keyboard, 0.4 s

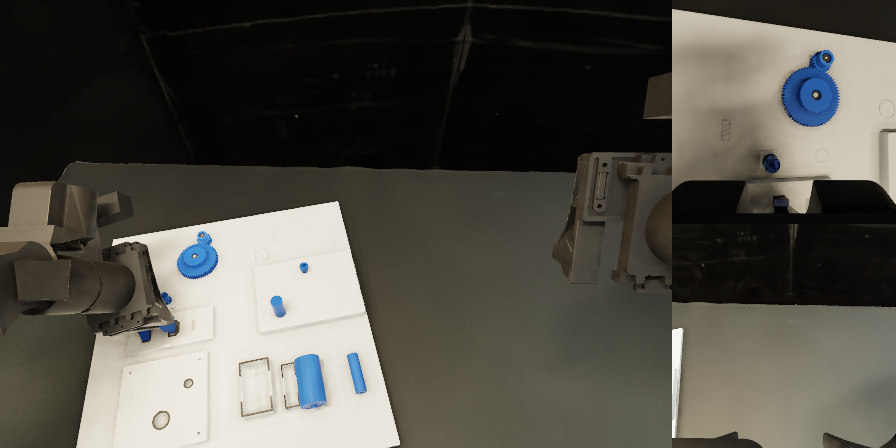R 238 322 196, 3 68 73, 100 0 -4, 73. L -252 499 212, 10 90 42, 96 -20 20, 9. Camera 539, -3 80 60, 100 3 0

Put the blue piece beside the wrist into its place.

L> f6 s1 k1 x9
